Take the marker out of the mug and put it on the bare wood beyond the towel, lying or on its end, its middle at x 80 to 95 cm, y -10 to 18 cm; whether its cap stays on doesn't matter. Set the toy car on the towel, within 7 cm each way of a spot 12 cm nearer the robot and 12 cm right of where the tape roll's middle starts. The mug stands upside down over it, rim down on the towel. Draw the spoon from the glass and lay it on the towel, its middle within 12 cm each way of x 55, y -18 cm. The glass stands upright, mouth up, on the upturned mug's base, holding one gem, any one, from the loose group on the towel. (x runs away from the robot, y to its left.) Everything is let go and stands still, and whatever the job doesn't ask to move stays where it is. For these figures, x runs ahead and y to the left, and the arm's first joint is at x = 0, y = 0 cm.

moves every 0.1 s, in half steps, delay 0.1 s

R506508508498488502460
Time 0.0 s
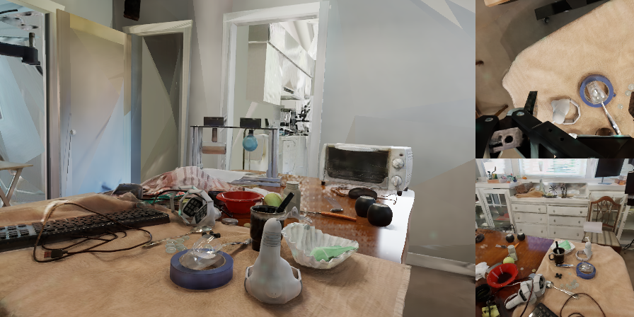C506 R466463356502597475450523584084e391398279

R512516514496478504460
R522526524494462506463
R532532534492452506474
R538536540490446506483
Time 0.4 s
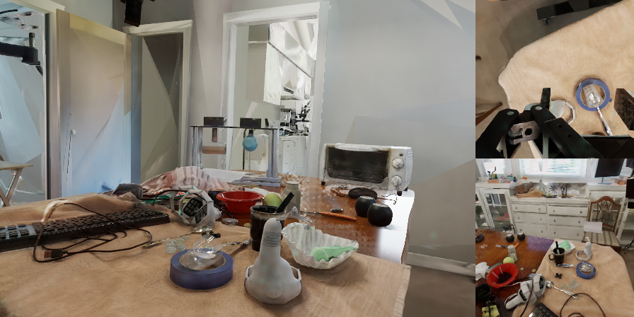C506 R467466358503596473439523576052e394397280

R540536544490442508493
R540534544490442508500
R542534544490440508500
R542532544490440508500
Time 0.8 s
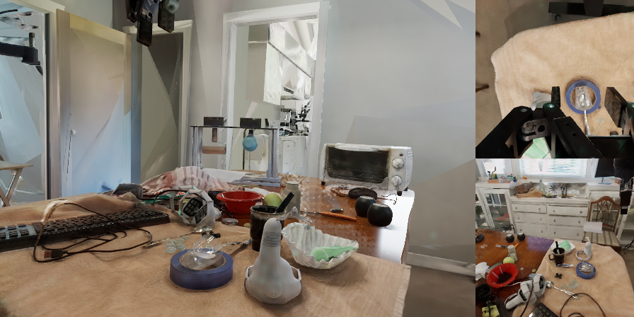C506 R471472363506595469420523555045e400396285

R542532544490440508500
R542532544492442508500
R542534544492442508500
R542534544492442508500
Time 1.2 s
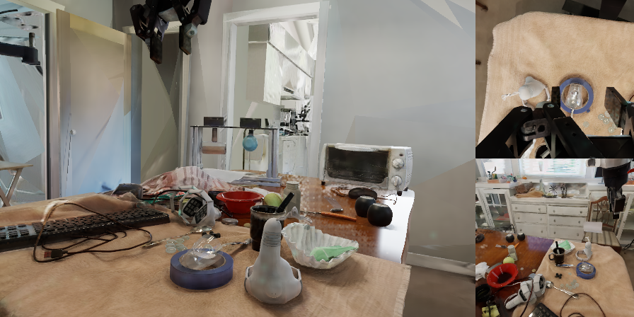C506 R476478368511594467406521529045e405396290

R542534544492440508500
R542532544492440508500
R542532544492440508500
R542532544492440508500
